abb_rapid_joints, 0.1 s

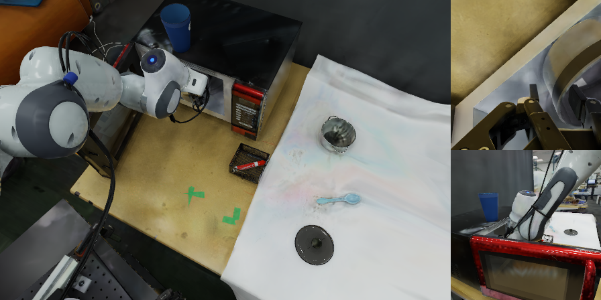R joints 33 64 -14 -85 15 174 43, 748 252 99, 46 3 -89, 42 88 25, 39. Camera 297 -242 955, 35 29 -89, 64 -77 0
MoveAbsJ [33.3,64.5,-14.4,-84.7,15.1,173.5,42.6], vmax, fine, tool0;
g_MoveTo 39.2;

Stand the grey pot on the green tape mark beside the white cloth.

MoveAbsJ [32.9,64.5,-14.1,-84.3,15.2,172.7,42.7], vmax, fine, tool0;
g_MoveTo 40.2;
